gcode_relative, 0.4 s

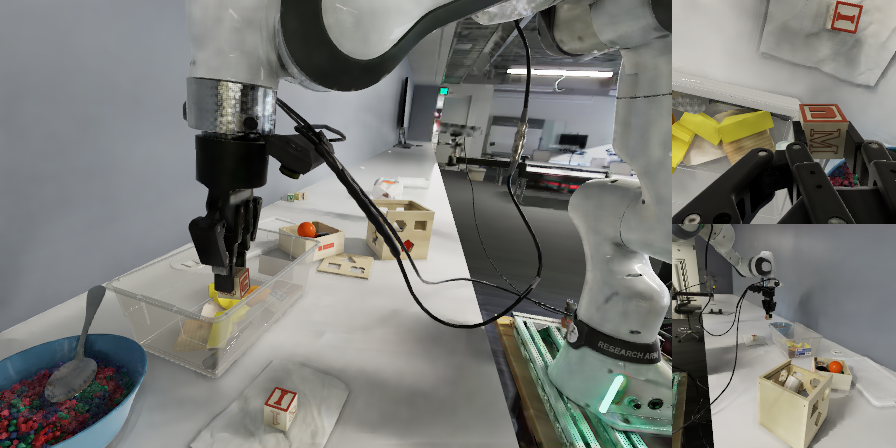R 570 297 166, 4 0 -100, -14 99 0, 30. Camera 365 617 354, 23 -93 -30, -96 -26 8

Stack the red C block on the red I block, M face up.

G91 G1 X-46.8 Y23.2 Z-50.3 A0.0 B0.0 C-6.1 S0.1
